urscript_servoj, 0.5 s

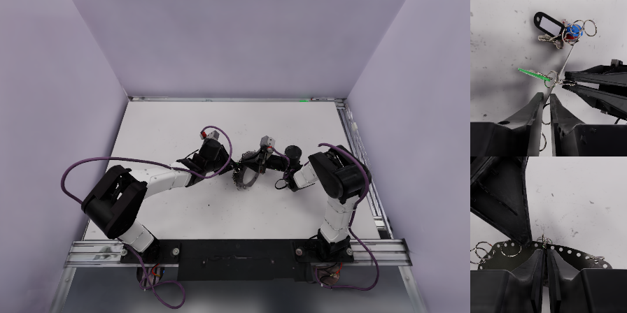R joints 21 113 35 74 -53 1, 326 -33 92, 27 96 -4, 96 -27 -7, 2. L joints -38 94 48 8 3 -56, 313 11 88, 58 -52 -63, 4 -75 66, 10. Camera -110 11 854, 52 -1 -86, -1 -100 0
servoj([0.3645, 1.9705, 0.6022, 1.2968, -0.9284, 0.0162]) # right
rq_move(249) # right
servoj([-0.6644, 1.6405, 0.8407, 0.1313, 0.0543, -0.9839]) # left
rq_move(228) # left

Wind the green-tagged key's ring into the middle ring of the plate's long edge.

servoj([0.3623, 1.9671, 0.6035, 1.2923, -0.9265, 0.0133]) # right
rq_move(255) # right
servoj([-0.6686, 1.6361, 0.8429, 0.1283, 0.0453, -0.9946]) # left
